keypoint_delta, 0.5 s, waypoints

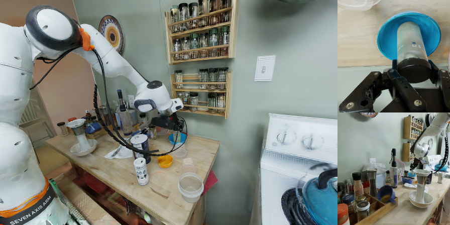R 20 389 731, 27 88 38, -81 -1 59, 50. Camera 482, -3 35 94, 100 9 0

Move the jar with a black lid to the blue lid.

R503499499525499485473500517
